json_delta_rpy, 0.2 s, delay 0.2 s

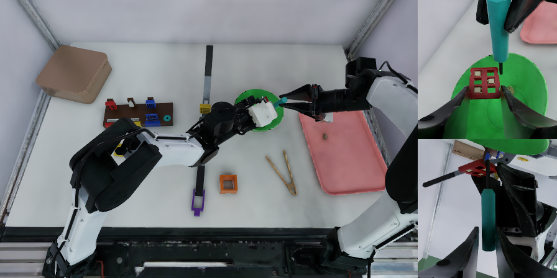R 382 -213 172, 25 80 -55, -94 7 -32, 15. L 402 -157 121, 57 -82 -7, -75 -49 -45, 35. Camera 1 4 715, 44 -2 -90, 0 -100 2

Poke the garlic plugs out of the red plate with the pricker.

{"right": {"position": {"x": -0.3, "y": -0.2, "z": -0.7}, "rotation": {"roll": 0.1, "pitch": 0.2, "yaw": 0.0}, "grip": 0.00}, "left": {"position": {"x": 0.5, "y": 0.3, "z": -0.6}, "rotation": {"roll": -0.1, "pitch": 0.0, "yaw": 0.1}, "grip": 0.24}}
